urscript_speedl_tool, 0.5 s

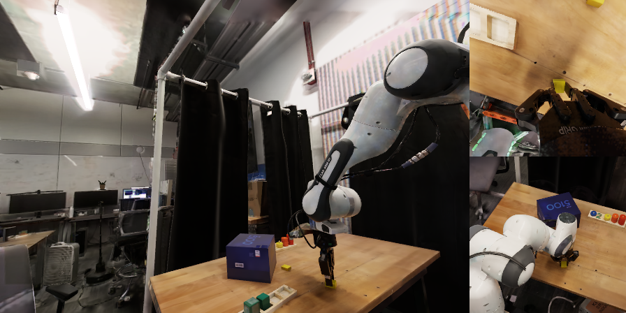R 308 343 707, 0 100 0, 58 0 82, 27. Camera 366, 1 -14 99, 100 5 0

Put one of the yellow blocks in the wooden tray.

speedl(in_tool([0.127, -0.156, -0.033, 0.01, 0.00, -1.21]), a=5)
rq_move(253)
